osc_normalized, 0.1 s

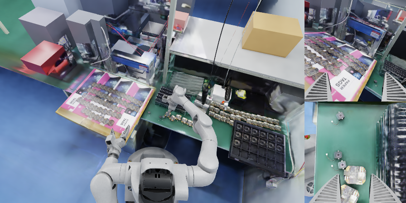R 618 -118 59, 5 13 -99, 94 -33 0, 67. L 362 252 238, 94 -2 -34, 10 -94 33, 119. Camera -145 30 1332, 57 0 -82, 3 -100 2

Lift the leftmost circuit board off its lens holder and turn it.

[0.007, -0.004, -0.049, -0.002, -0.004, 0.000, -0.13, -0.001, -0.003, -0.002, 0.006, 0.001, -0.005, -0.98]
